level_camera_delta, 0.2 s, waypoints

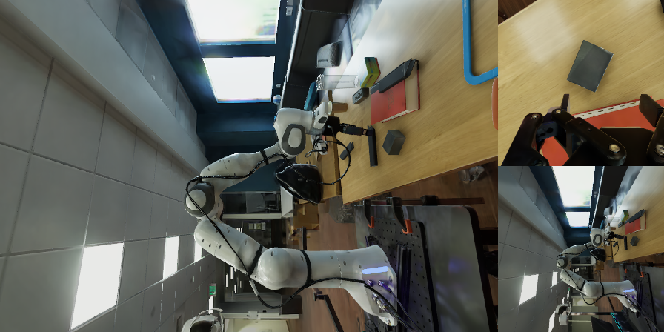R 847 405 -373, 5 98 17, 86 4 -51, 88. Camera 516, 96 -4 -28, 4 100 0

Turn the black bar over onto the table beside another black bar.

R480490455528444493499
